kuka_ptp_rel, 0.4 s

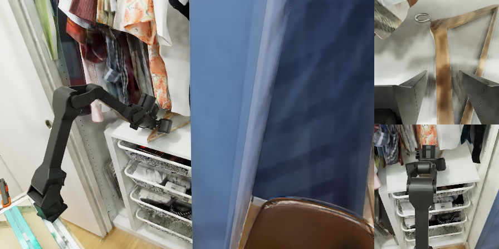R joints -11 124 71 9 -11 -10, 531 -74 26, 74 4 -68, 5 -100 0, 50. Camera -246 -594 674, 74 35 -57, 41 -91 -2

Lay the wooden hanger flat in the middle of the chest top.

PTP_REL {A1 -0.59, A2 -5.85, A3 -5.25, A4 -0.74, A5 -0.42, A6 -0.42}
GRIP(49.9)
